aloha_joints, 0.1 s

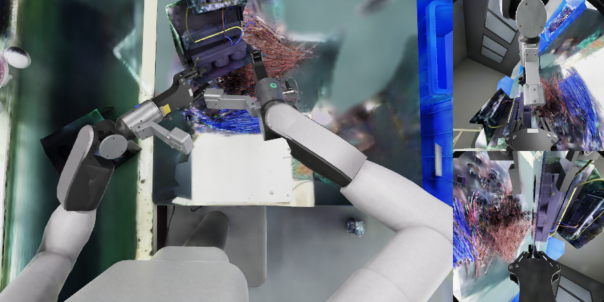R joints 51 51 -77 -105 -18 42 22, 549 -148 146, 80 15 -58, 57 11 81, 3. L joints -7 21 26 -105 37 -3 -38, 472 -20 186, 61 -72 -34, -58 -12 -80, 38. Camera 255 -118 848, 6 6 -100, 1 -100 -6
[-0.119, 0.366, 0.447, -1.841, 0.641, -0.047, -0.659, 0.53, 0.892, 0.896, -1.346, -1.840, -0.316, 0.733, 0.379, 0.04]

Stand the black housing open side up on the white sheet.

[-0.133, 0.354, 0.457, -1.823, 0.646, -0.048, -0.657, 0.46, 0.892, 0.896, -1.346, -1.840, -0.316, 0.733, 0.379, 0.00]
